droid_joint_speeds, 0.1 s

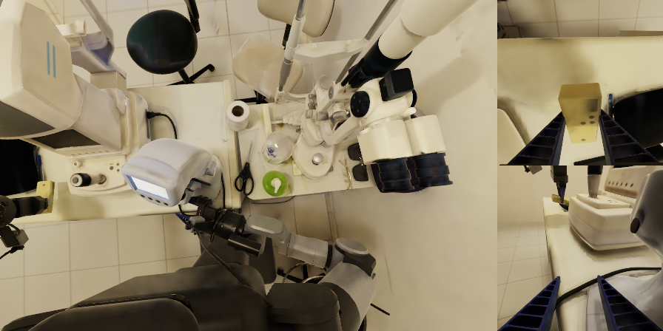R joints -7 -41 65 -118 21 3 -63, 194 100 49, 36 92 -19, 93 -34 12, 52. L joints 31 95 15 -106 78 61 -104, 265 551 73, 6 21 -98, 0 98 21, 42. Camera 237 -154 761, 10 0 -99, -11 -99 -1

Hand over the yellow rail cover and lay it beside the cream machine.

[0.00, 0.00, 0.00, 0.00, 0.00, 0.00, 0.00, 0.49, -0.73, -0.26, -0.84, 0.48, 0.40, -0.55, 0.68, 1.00]
